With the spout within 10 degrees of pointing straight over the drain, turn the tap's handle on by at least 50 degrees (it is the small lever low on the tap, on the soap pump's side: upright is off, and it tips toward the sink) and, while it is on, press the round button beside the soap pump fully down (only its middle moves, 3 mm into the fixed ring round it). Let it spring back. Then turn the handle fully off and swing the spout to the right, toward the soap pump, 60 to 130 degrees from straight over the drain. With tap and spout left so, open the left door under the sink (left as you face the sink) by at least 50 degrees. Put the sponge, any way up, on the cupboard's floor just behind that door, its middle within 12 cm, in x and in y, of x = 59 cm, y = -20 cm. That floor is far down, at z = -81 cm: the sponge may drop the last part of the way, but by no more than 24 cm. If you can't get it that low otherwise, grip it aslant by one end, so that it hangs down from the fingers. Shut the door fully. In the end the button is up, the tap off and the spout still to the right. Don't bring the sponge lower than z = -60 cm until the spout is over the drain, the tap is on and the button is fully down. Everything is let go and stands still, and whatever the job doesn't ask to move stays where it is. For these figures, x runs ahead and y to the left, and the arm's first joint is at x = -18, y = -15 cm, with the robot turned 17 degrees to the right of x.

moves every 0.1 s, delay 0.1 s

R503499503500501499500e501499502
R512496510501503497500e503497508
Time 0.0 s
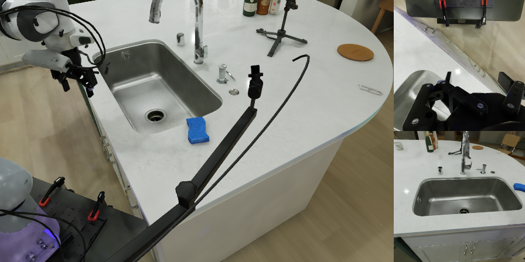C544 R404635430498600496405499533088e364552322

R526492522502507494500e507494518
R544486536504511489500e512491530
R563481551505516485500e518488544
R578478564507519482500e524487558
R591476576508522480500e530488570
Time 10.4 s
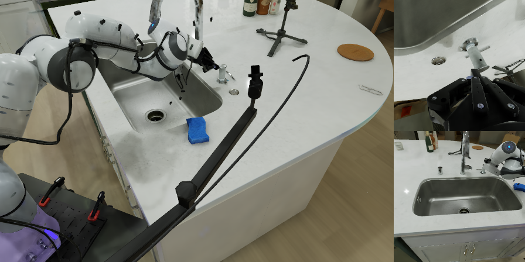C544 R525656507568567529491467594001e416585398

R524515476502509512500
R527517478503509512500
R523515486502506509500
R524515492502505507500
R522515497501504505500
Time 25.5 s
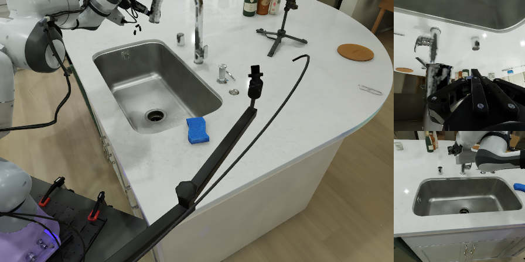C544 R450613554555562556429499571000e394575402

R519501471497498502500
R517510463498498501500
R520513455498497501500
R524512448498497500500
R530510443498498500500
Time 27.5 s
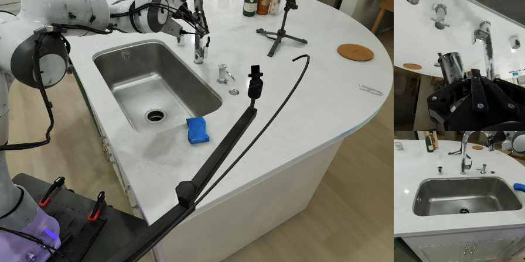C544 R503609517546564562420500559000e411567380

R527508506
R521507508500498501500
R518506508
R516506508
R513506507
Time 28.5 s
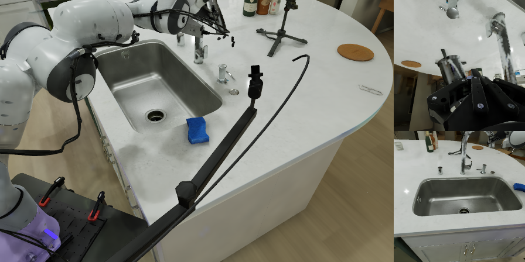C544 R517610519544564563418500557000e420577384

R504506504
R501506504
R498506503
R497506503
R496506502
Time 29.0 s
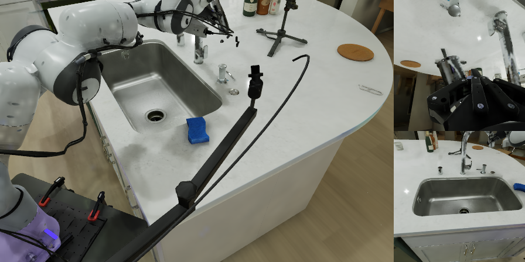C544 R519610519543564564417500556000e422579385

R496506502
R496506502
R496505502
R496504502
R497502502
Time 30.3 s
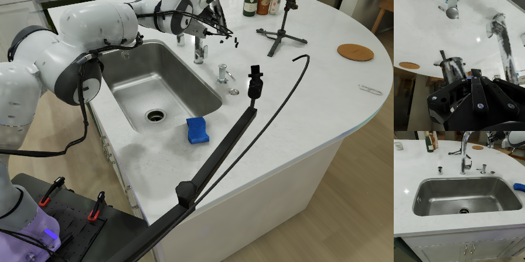C544 R517612521542565564417499556000e421578386

R412514527497499511500e472477501
R378521528495499515500e460467498
R351526520492500517500e449458493
R388519503492502512500e458463489
R379524488490504512500e452459482
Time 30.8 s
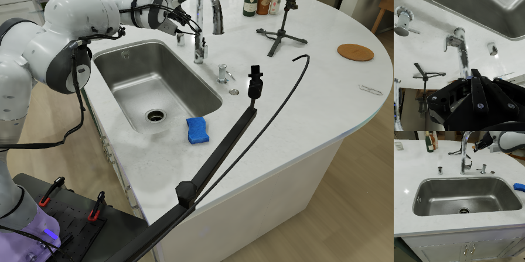C544 R482619536529572564415488551000e413574389

R369531472487506513500e447457475
R399527470489506510500e457464477
R381533459487507509500e449462472
R372539442485509509500e443461464
R404533446488508506500e454468468
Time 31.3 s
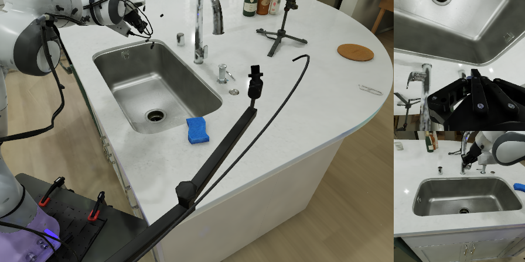C544 R432630534516584552419481555000e396563385

R396537432487510505500e449468461
R399541416486512503500e447469453
R428533427489511502500e458475459
R427536415488513500500e456476453
R437537405488515498500e457478448
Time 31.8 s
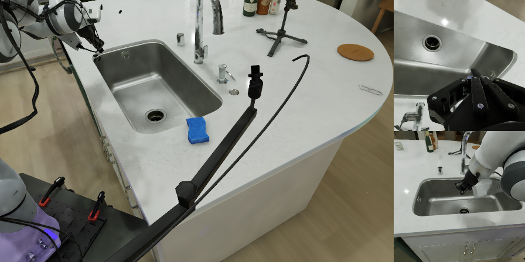C544 R392644516513592538424485563000e381555377

R439541396488516497500e457480443
R446539394490516496500e460483441
R463532402492515494500e466486442
R482525416494513494500e472490449
R496516437496511494500e479493460
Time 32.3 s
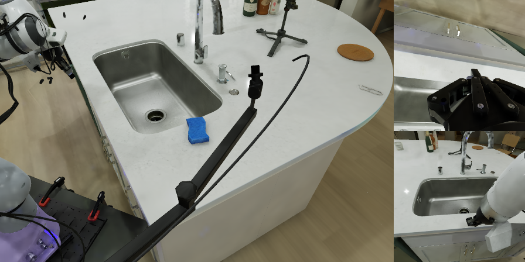C544 R369658486519596522433496575000e371550365

R504508459499508496500e486496471
R508503474500506497500
R508501482500505498500
R508501486500504498500
R507501487500504498500
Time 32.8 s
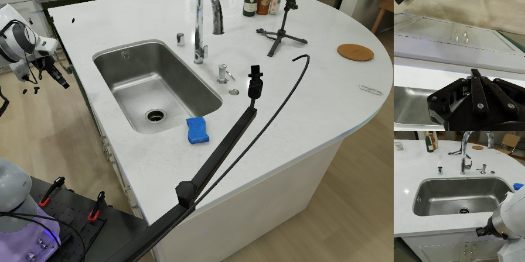C544 R368660479522595520436499577000e367549358

R507501487500504498500
R507501489500503498500
R506499492
R504499495
R503499498
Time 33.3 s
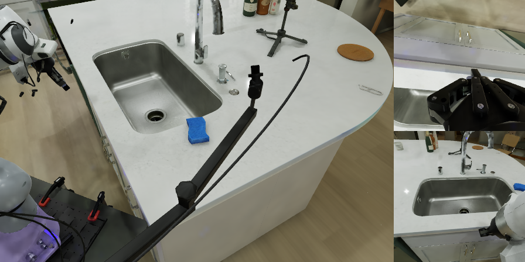C544 R369660475524595519439500579000e367549356

hold
R500501502
R500501503
R500501503
R500501503
R500501503
R500501503
R500501503
R499501503
R499516505501500499539
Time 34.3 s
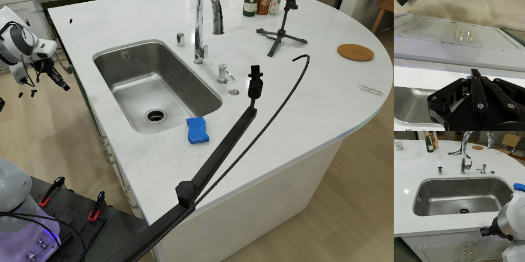C544 R370660475525595519439500579000e366549356

R498530507502501499539
R496543509502501499537
R494539508502501500528
R493542507502501500518
R493543508503501500509
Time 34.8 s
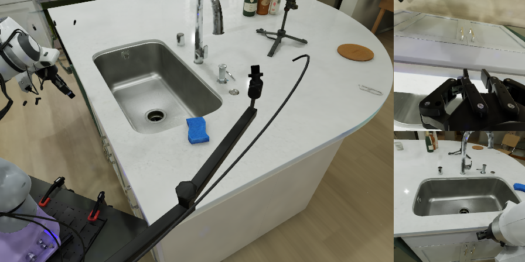C544 R371671476529594519440502580039e370550364

R493546509504500499500
R492537508
R491539508503500501500
R492541510503501501500
R492545512503501500500
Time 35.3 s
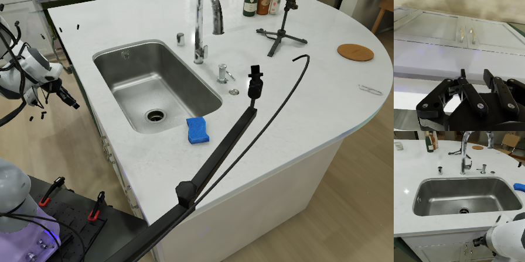C544 R370685478533592522440502580040e375554376

R492537510
R490541510502501501500
R489542511
R489547512503500500500
R489538509
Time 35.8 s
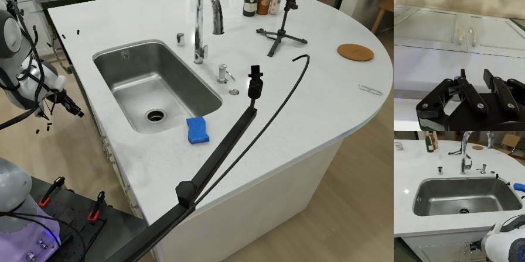C544 R371699480536590524442502581040e380560388

R490541509502500500500
R490543510502501500500
R491547510503501499500
R491538508
R492541508502500498500
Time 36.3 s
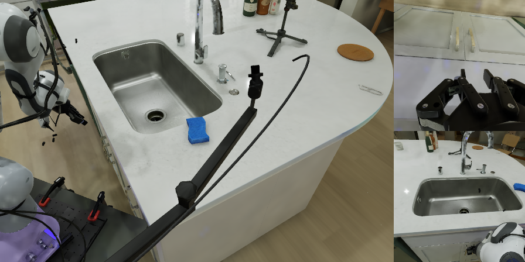C544 R369714483537589526443500582040e381569399

R492542509
R492547510502501497500
R492538507
R491541508502501498500
R492543508
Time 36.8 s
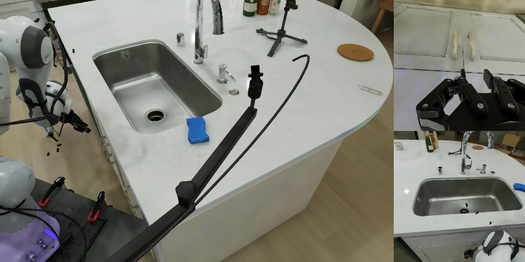C544 R369727484540588527444500583040e381578408

R493548509502500498500
R493539507
R496541509501500498500
R499542511502500498500
R502543513
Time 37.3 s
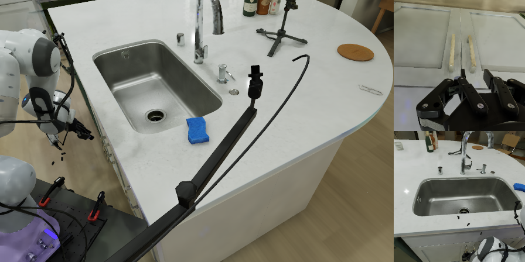C544 R369742487543586528445500583040e379590417

R501536510
R504531510
R505525511
R506520511
R504518509
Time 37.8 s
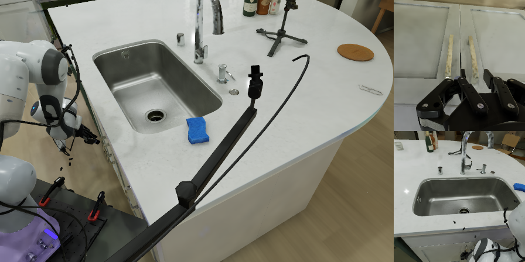C544 R374752491545584529445501584040e379599422

R502516507
R500514505
R499513504
R498512504
R498511503500498503500
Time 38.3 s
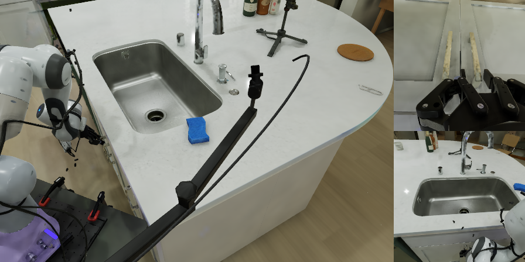C544 R377756493546584529446501584040e380604423

R498511503499498503500
R496510501499498503500
R494508500499499503500
R492506499499498503500
R492505499499498503500
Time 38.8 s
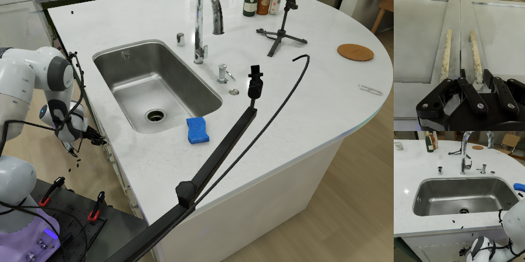C544 R379758495547583529446501584040e380606424

R492504499499498503500
R492504499499498503500
R493503499499498503500
R496502499
R498501499
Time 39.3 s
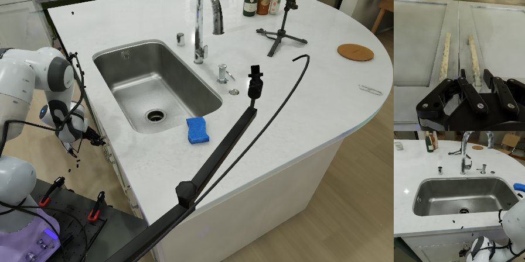C544 R377759494544585529445500584040e380606424

hold
hold
hold
hold
hold
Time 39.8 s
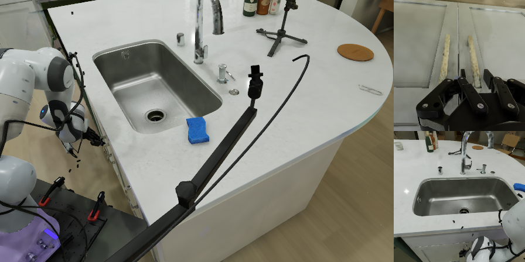C544 R376759494543585530444500583040e380606424

hold
hold
R501499500500500500460
R500499500500500500460
R500499500500500500462
R500499500500500500472
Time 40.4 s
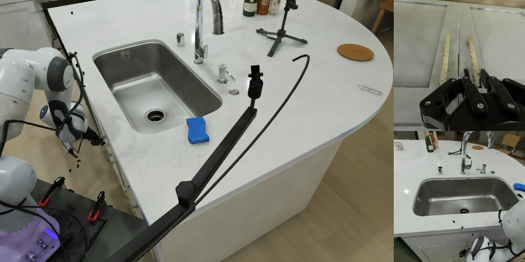C544 R376759494543585530444500583023e380606424

R501499500500501499482
R502500498500501499486
R502500498500501499486
R502500498500501499486
R502500498
R502500498
R502500498
R502500498
R488500493499502500490
R474500488499504500490
R465500485499505501490
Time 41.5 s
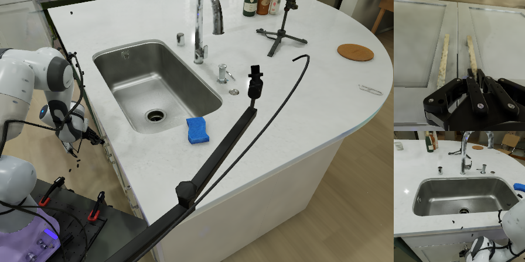C544 R375759494544585529445500583014e378606424

R454500482499506502490
R448500481499506503490
R449500483499505504490
R448500485498505504490
R447500487498505504490
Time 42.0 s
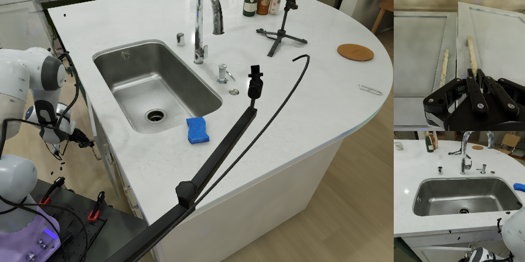C544 R362759489546585526451500587014e373606424

R451501489498504504490
R449501491498505504490
R447501492499505504490
R449501494499505503490
R446501496498505504490
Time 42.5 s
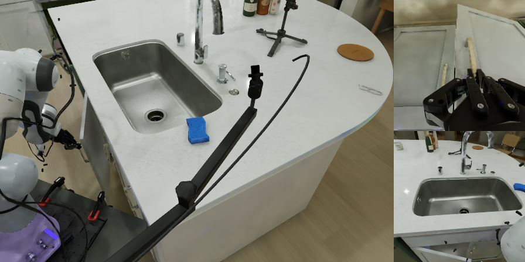C544 R347759486545586522456500590015e366607425

R444501497498505504490
R446501499498504504490
R445501501498504504490
R443501503498505504490
R445501504498505504490
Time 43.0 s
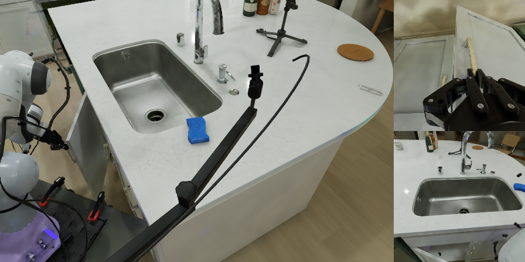C544 R330759485545587518463500593015e359611425

R443501507498504504490
R440501509498504505490
R444501510498504505490
R442501512498504505490
R441501515498504505490
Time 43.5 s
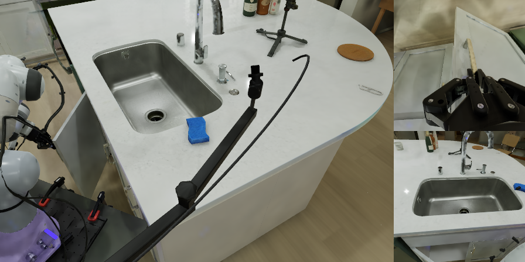C544 R314759486545588515470499595015e351618424

R444501515497503504490
R443501518497503505490
R444501520497503505490
R447501521497503505490
R458501517497502504490
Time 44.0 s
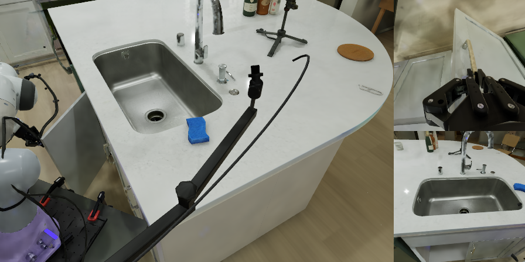C544 R298759490544589512476499597016e342626422

R463501517497501504490
R467502516497501504490
R470502516497501505490
R472502515498501505490
R475502514498500505490
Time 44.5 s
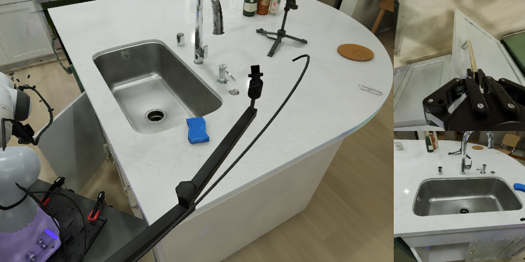C544 R290759493544589511478499598016e336634420

R478502513498500505490
R480502512498500504490
R481502511497500504490e484527487
R481502511497500504490
R483502510498499504490
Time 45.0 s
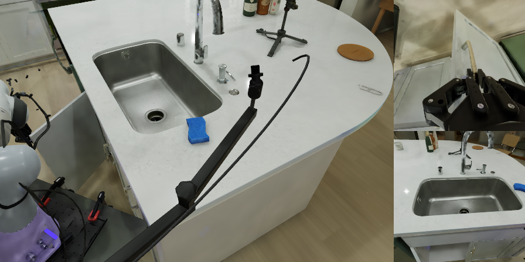C544 R286759496543590509480499598016e332640417

R486502509499499504490
R489502507499498504490
R491502506498499504490
R493502505498499504490
R493502505498499503490
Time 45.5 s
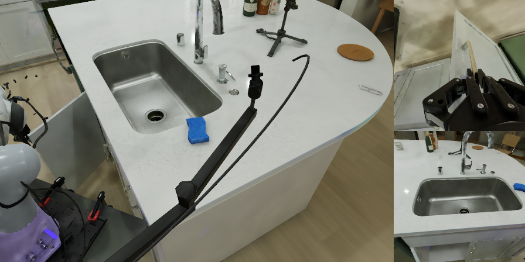C544 R283759497542590509481499598016e329644415

R494502504499499503490
R496502504e498505498
R498501503
R499501502
R500501502
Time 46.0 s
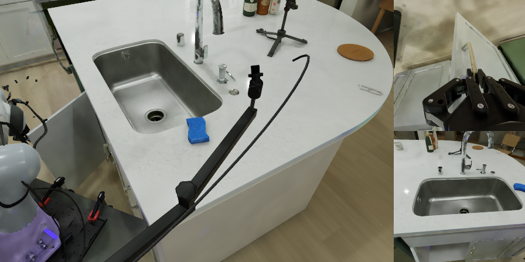C544 R282759498541591508480500598016e328646414

R500501502
R500501501
R501501501
R501501501
R502501501
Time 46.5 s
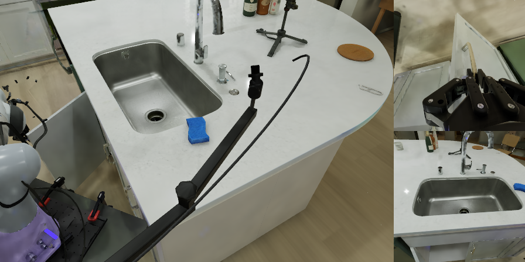C544 R281759498540591508480500598016e328646413

R502501500
R502501500
R502501500500500500516
R503501500500500500516
R503501500500500500516
R504500500500501499509
